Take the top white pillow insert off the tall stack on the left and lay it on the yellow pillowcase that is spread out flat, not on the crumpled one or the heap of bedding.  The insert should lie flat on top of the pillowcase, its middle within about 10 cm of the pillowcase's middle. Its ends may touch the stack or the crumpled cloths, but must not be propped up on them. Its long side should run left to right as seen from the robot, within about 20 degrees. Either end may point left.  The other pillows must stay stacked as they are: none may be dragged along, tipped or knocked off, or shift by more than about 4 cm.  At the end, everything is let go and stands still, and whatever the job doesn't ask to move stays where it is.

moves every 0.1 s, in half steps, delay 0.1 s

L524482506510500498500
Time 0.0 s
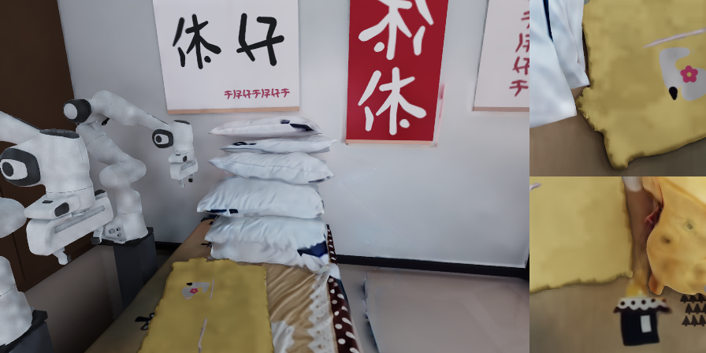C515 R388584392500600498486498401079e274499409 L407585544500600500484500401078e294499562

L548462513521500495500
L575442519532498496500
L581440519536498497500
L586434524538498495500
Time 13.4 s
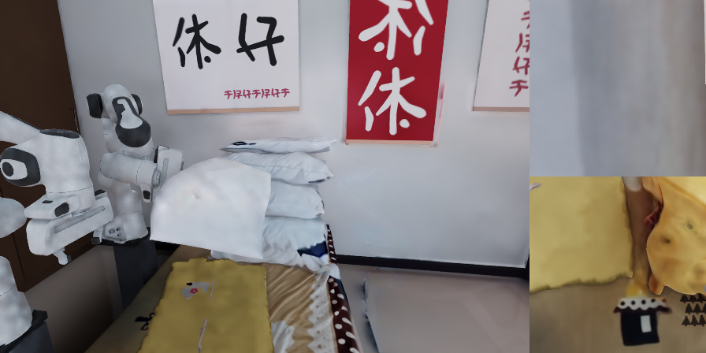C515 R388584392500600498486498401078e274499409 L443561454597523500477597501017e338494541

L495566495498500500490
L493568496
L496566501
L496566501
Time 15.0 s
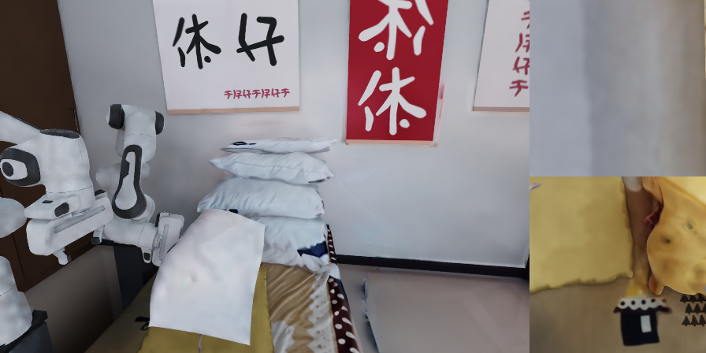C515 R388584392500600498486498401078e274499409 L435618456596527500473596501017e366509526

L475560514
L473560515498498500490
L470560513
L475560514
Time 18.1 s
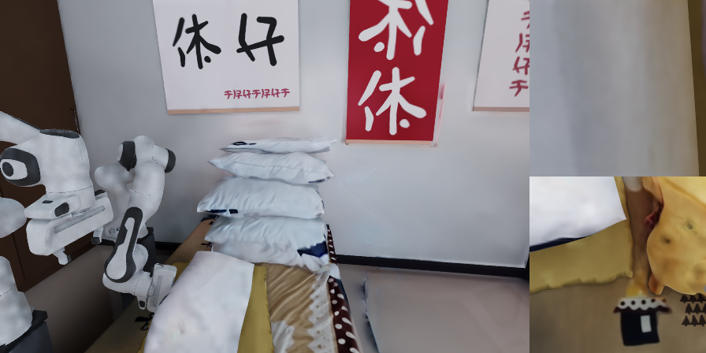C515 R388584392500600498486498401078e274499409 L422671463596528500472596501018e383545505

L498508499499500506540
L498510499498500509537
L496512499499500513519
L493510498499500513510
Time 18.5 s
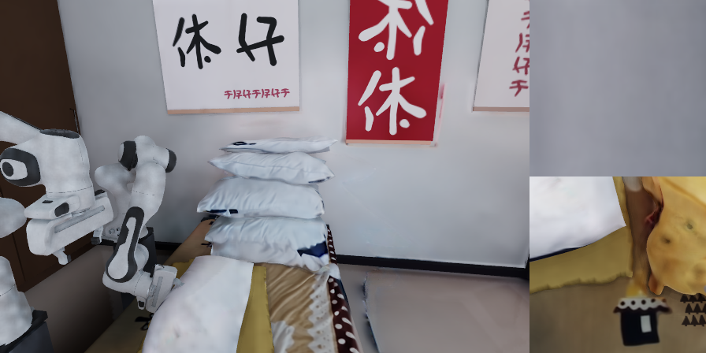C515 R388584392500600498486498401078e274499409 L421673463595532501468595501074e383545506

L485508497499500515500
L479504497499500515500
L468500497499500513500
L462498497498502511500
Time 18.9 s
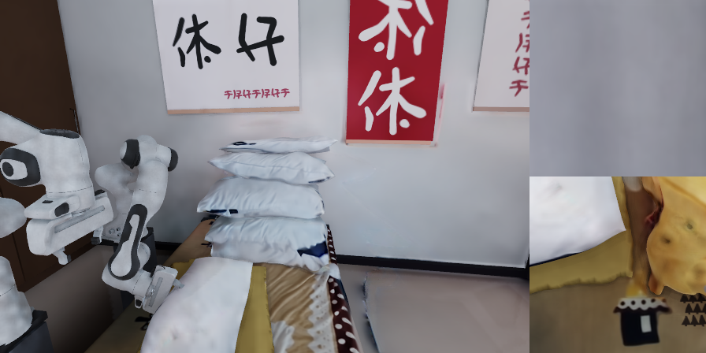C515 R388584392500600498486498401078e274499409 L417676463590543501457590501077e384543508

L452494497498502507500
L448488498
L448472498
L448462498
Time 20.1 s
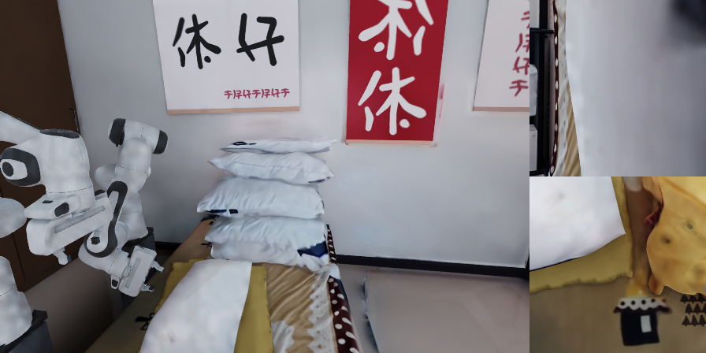C515 R388584392500600498486498401078e274499409 L399656463589546500454589501077e374525512

hold
hold
hold
hold
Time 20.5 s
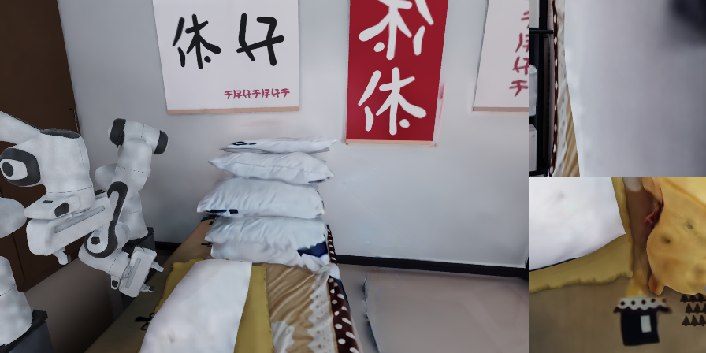C515 R388584392500600498486498401078e274499409 L399657463589545500455589501077e374525511

hold
hold
hold
hold
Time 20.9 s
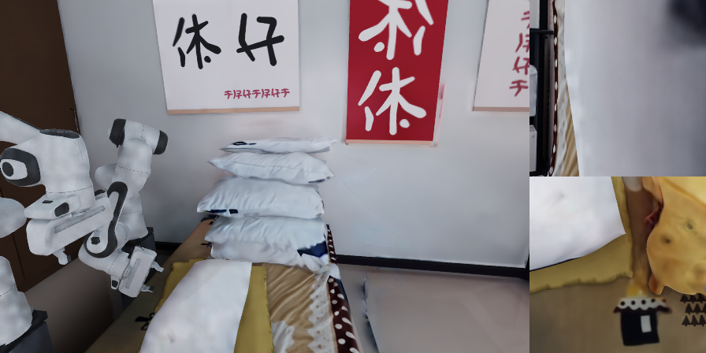C515 R388584392500600498486498401078e274499409 L399657463589545500455589500077e374525511

hold
hold
hold
hold
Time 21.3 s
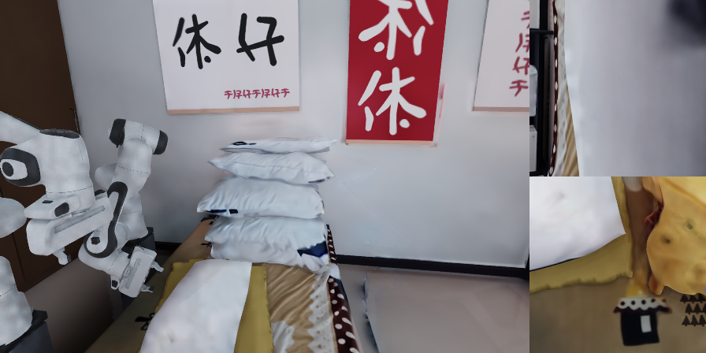C515 R388584392500600498486498401078e274499409 L399657463589545500455589500077e374525511

hold
hold
hold
hold
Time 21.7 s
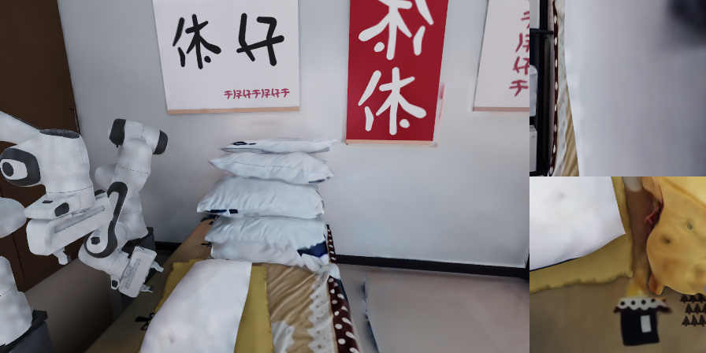C515 R388584392500600498486498401078e274499409 L399657463589545500455589500077e374525511

done
